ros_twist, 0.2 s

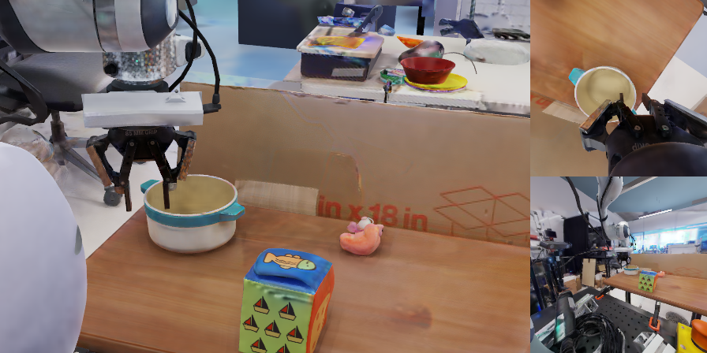R 604 196 53, 1 0 -100, -49 87 -1, 46. Camera -117 -242 467, 85 32 -42, 35 -94 0

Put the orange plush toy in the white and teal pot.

twist: {linear: {x: 0.016, y: -0.072, z: 0.166}, angular: {x: 0.00, y: 0.02, z: -0.20}}
gripper: {position: 0.086}
